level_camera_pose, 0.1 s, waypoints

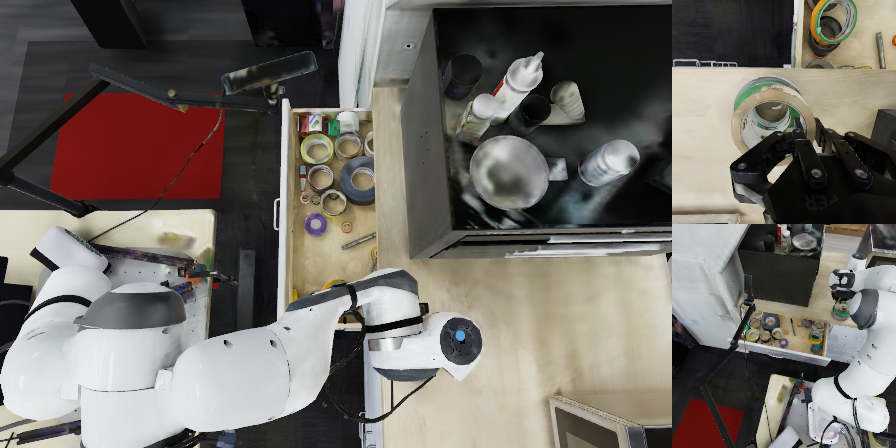R 189 957 -42, 0 100 0, 0 0 100, 16. Camera 1091, 0 97 22, 100 0 0
R547739240500600500500500600016

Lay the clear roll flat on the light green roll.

R549740237500600500500500600000
